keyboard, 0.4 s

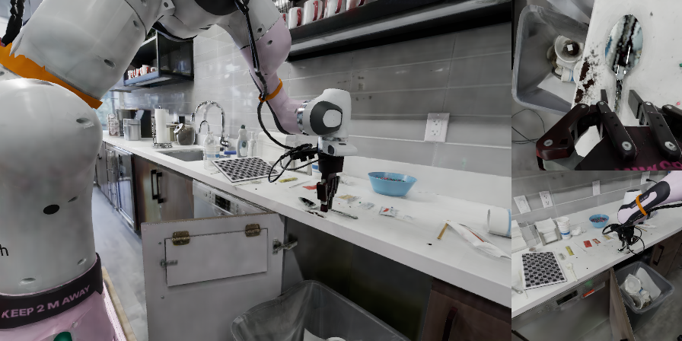R 228 264 739, 0 100 0, 58 0 81, 35. Camera 280, 1 21 98, 100 -3 0

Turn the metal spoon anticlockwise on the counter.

> r42 z44
